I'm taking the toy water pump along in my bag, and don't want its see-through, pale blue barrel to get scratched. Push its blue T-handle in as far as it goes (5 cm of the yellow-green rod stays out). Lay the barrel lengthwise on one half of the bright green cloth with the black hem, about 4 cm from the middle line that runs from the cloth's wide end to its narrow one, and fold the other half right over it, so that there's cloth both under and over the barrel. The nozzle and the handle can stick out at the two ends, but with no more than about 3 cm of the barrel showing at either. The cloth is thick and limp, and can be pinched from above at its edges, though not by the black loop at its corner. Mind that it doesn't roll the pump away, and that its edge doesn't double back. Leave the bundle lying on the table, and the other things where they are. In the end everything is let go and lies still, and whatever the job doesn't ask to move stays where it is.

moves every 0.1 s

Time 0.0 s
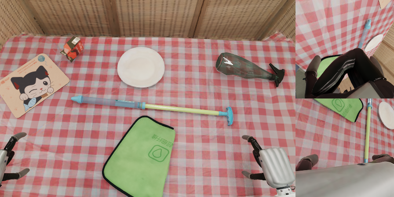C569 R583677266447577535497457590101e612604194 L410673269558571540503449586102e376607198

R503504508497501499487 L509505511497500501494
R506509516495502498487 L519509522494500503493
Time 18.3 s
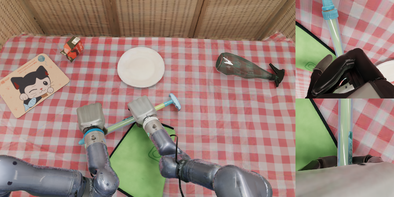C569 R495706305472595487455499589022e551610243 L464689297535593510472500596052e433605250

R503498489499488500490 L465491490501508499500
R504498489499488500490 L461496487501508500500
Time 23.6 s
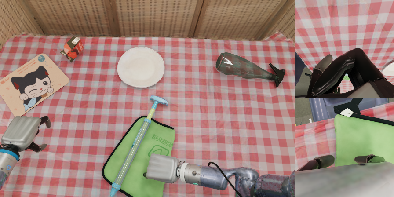C569 R516705250499594466404508525039e580597239 L421682284542591501510495599052e387584226

R505507489
R503508493
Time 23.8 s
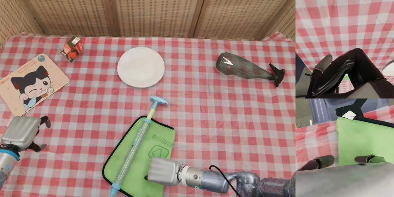C569 R517706248499594465404508525039e581599238 L421682284542591501510495599052e387584226

R503508494
R503507497
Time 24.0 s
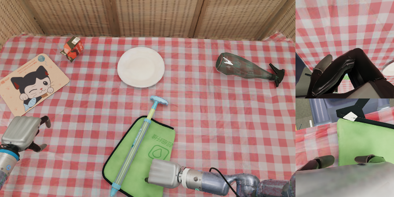C569 R517707247499594465404508525039e581600238 L421682284542591501510495599052e387584226

R503506497
R503505497
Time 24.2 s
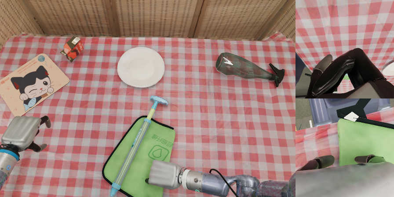C569 R518709246499594465404508525039e581601237 L421682284542591501510495599052e387584226

R503505497
R503506497
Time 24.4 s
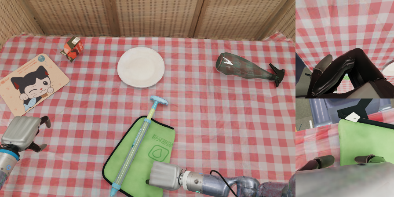C569 R518710245499594465404508525039e582602237 L421682284542591501510495599052e387584226

R502504499
R502501500
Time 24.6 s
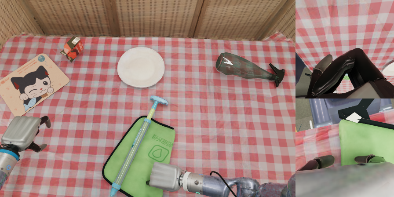C569 R518711244499594465404508525039e582603237 L421682284542591501510495599052e387584226

hold
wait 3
R500502502
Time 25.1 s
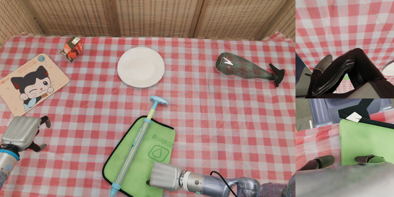C569 R519711245499594465404508525039e582603237 L421682284542591501510495599052e387584226

R500505503499500499500
R500507502
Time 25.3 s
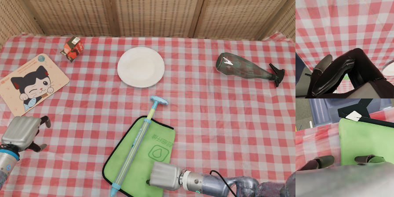C569 R519712245499593464404509526039e581604237 L421682284542591501510495599052e387584226

R500507502
R500500500
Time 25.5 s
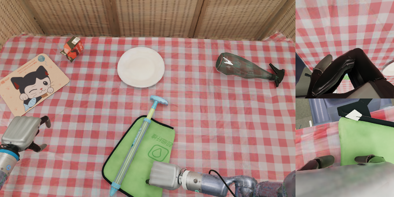C569 R518712245499593464404508525039e581604237 L421682284542591501510495599052e387584226

R500500500
hold
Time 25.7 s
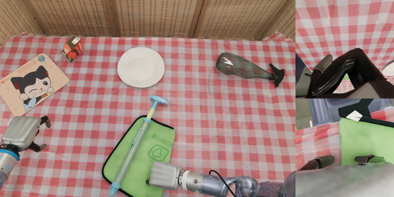C569 R518712245499593464404509525039e581604237 L421682284542591501510495599052e387584226

hold
R500501501500500500487
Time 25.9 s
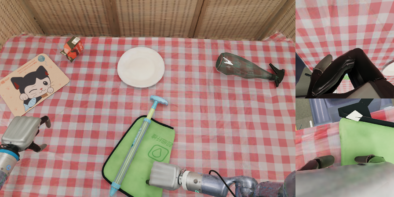C569 R518712245499593464404509525036e581604237 L421682284542591501510495599052e387584226

R500502501500500500487
R500503501500500500481
